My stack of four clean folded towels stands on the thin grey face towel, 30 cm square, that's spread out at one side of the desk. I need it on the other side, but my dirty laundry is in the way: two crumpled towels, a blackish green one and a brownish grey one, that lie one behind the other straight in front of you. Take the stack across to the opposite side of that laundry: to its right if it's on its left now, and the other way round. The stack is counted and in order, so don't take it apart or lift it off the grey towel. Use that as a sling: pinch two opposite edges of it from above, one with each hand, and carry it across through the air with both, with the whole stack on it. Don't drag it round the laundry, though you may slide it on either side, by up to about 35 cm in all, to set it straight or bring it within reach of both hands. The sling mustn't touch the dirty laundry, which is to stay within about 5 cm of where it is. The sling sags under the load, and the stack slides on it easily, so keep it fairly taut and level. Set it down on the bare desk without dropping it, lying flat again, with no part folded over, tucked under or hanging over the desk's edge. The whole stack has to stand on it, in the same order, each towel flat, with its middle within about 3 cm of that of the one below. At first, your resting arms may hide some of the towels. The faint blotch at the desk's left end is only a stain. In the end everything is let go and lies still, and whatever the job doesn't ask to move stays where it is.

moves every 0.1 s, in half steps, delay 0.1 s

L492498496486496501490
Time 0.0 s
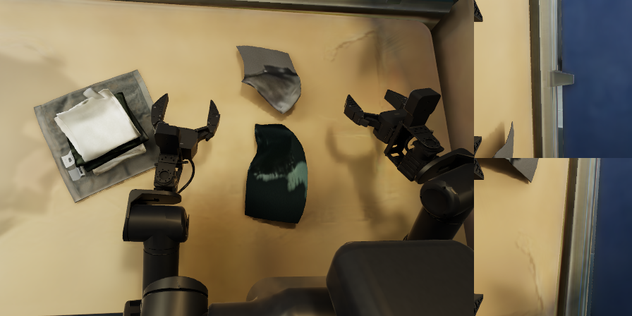C577 R604677334487557581599500517108e626672214 L490682331513527595599497487108e477673185

L482496493470492502490
L478476495470490504482e473512563
L476472497472490503486e478516583
L474480497470490504482
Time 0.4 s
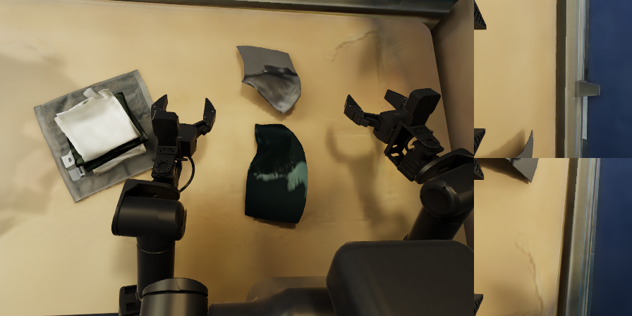C577 R604677334487557581599500517108e626672214 L487683328508547588600496494094e476675193

L474478499470486502487
L474474499472484499483
L488476507488492501488e427482564
L466496494476486501492e414472573
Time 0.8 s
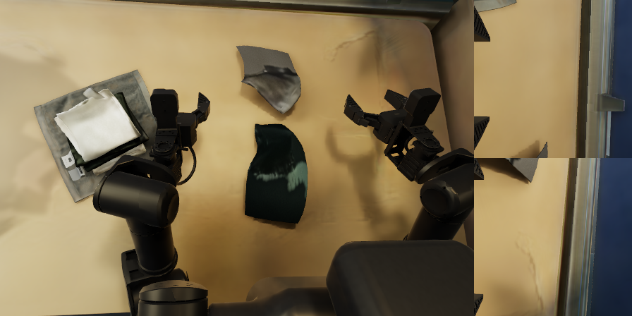C577 R604677334487557581599500517108e626672214 L485681328502562578600496501075e477677212

L457496490466482502489e402462585
L453494488458478500491e362436581
L449496485450474501485e295384569
L443508475442470501489e267336566
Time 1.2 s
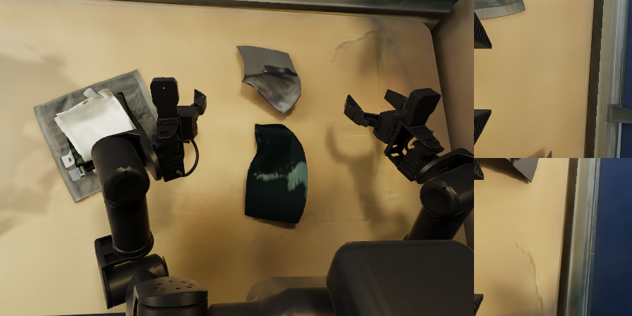C577 R604677334487557581599500517108e626672214 L484679329498570572600496507063e461670221

L434530465436466503485e287306565
L434538465442466509490e349312562
L447530477454470508487e413344559
L467516490468476506491
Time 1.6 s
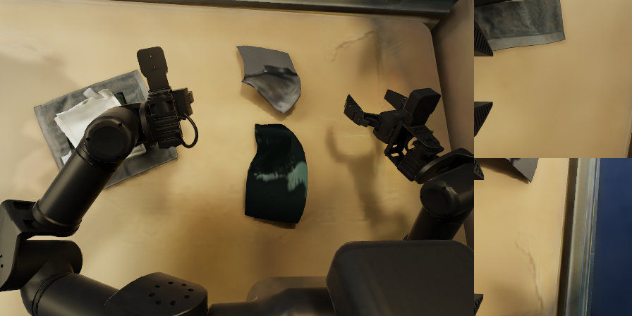C577 R604677334487557581599500517108e626672214 L476681324488590542596501526047e429641233

L478510495474480503488
L480508497478482503491
L482506499484484503494
L484506499484486503492
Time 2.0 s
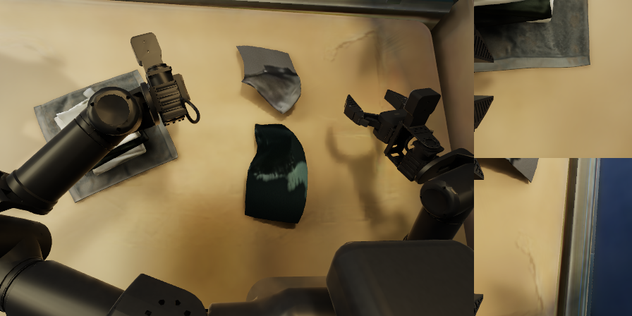C577 R604677334487557581599500517108e626672214 L473684323483596524592507538036e425625241

L484506497482484503493
L482506499484482503495
L490502501492490502500
L494500502
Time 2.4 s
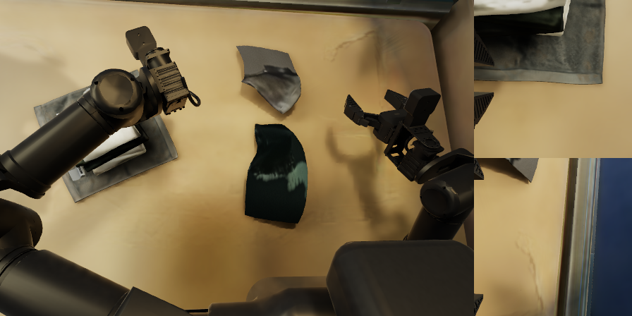C577 R604677334487557581599500517108e626672214 L471685322480598510587513547029e426616247

hold
hold
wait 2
L490528505500504500500
L479554511500508500500
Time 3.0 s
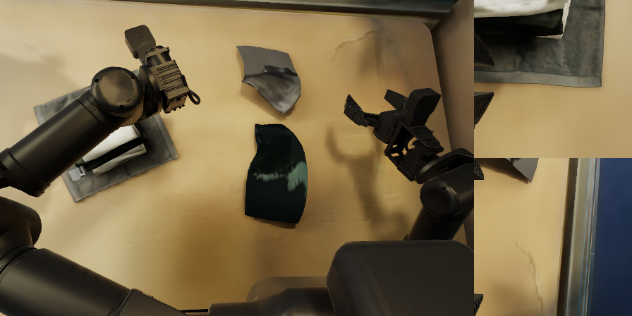C577 R604677334487557581599500517108e626672214 L470686323480597509587514548028e426616248

L472564507498508500500
L482540503
L490532501
L494534502e502494508
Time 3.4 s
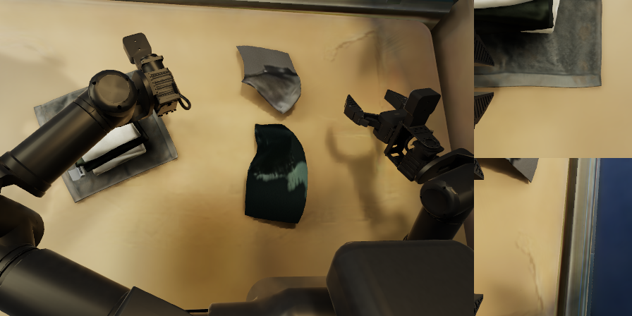C577 R604677334487557581599500517108e626672214 L466695324480597510589514544028e426617247

L492536500e502492508
L488526503
L492520504500502502500
L496518502
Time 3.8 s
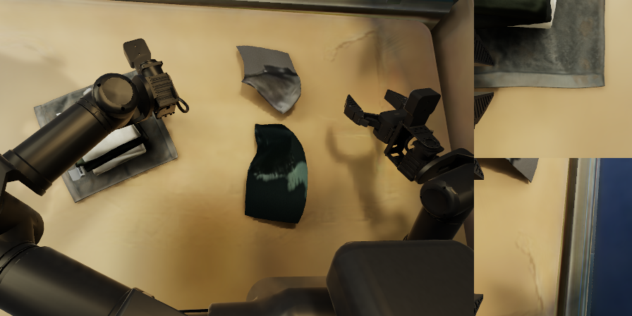C577 R604677334487557581599500517108e626672214 L464701325480597510589514544028e427617248

L498516500
L496516498
L496518500
L496516500
